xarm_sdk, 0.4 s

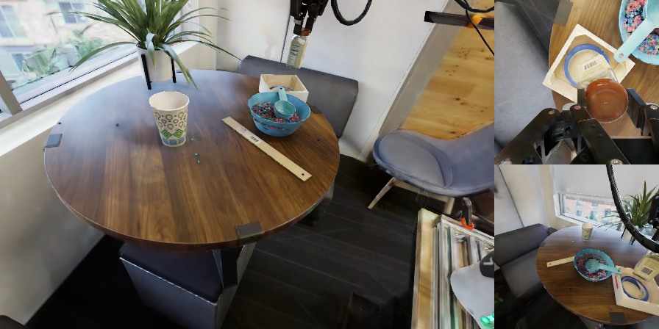R 662 -228 230, 2 -1 -100, 31 95 0, 43. Camera 414 514 400, 33 -67 -67, -85 -52 10
arm.set_servo_cartesian([662.4, -228.4, 230.3, -179.8, 1.2, 161.9])
arm.set_gripper_position(422)

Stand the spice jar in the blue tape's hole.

arm.set_servo_cartesian([686.3, -238.6, 176.4, -180.1, 0.1, 163.6])
arm.set_gripper_position(35)
